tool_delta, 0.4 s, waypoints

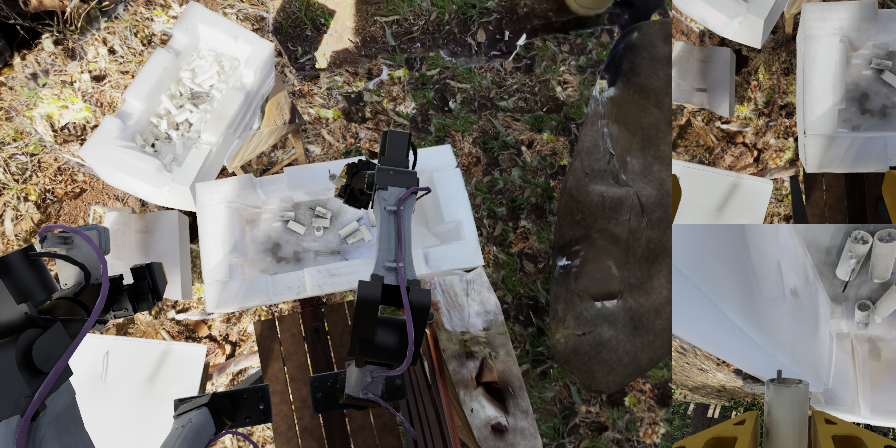R 13 801 281, -51 80 31, -32 16 -93, 20. L -336 588 55, -8 88 46, 99 0 16, 93. Camera 973, 0 97 23, 100 0 0

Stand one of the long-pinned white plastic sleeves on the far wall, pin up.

R535437499507450528480
